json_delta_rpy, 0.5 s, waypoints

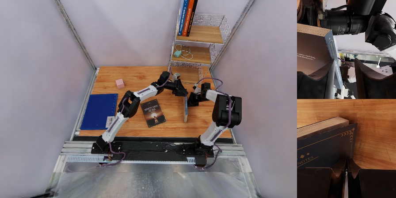R 337 -282 15, 31 45 -84, -9 -86 -49, 0. L 349 -237 163, -15 -98 -15, -7 -14 99, 27. Camera -114 11 864, 51 2 -86, 2 -100 -1

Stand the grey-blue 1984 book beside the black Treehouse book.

{"right": {"position": {"x": -39.0, "y": -21.1, "z": 63.0}, "rotation": {"roll": -8.5, "pitch": -0.1, "yaw": -1.7}}, "left": {"position": {"x": 1.8, "y": -1.4, "z": -25.1}, "rotation": {"roll": 3.3, "pitch": 2.9, "yaw": 1.9}}}
